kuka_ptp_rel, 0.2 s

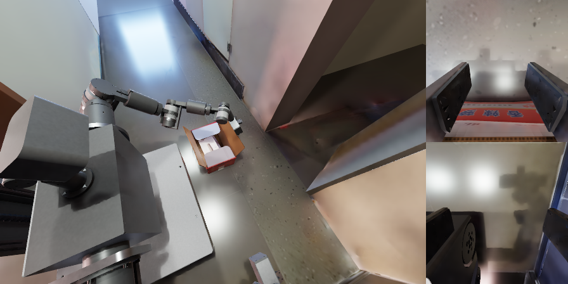R joints 146 -72 60 104 57 -137 -127, 341 -400 359, 0 0 -100, -1 -100 0, 86. L joints -133 -94 131 -47 -12 66 -36, 629 294 187, 39 0 -92, 1 -100 1, 50. Camera 245 -207 1072, 19 46 -87, 92 -39 -1

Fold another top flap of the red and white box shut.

L: PTP_REL {A1 2.23, A2 1.32, A3 0.29, A4 -6.33, A5 0.74, A6 3.76, A7 -1.36}
